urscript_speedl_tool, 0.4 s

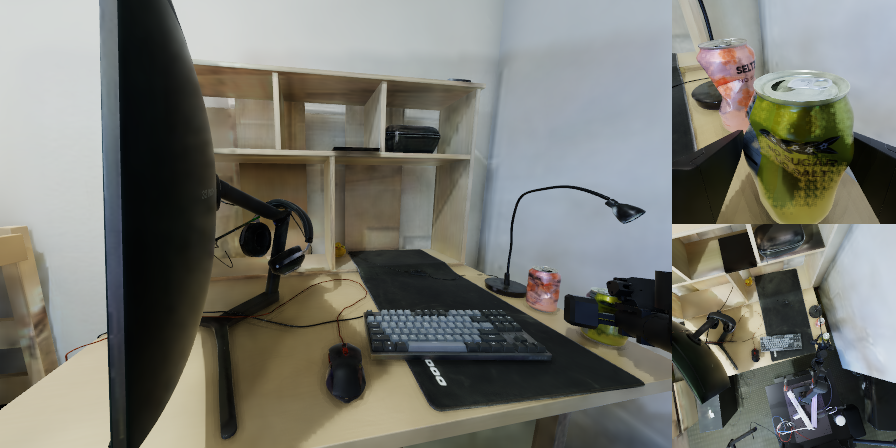R 612 272 439, 42 25 87, 90 0 -43, 73. Camera 343, 0 16 99, 100 0 0

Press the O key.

speedl(in_tool([0.003, -0.001, -0.023, -0.01, 0.00, 0.00]), a=5)
rq_move(0)
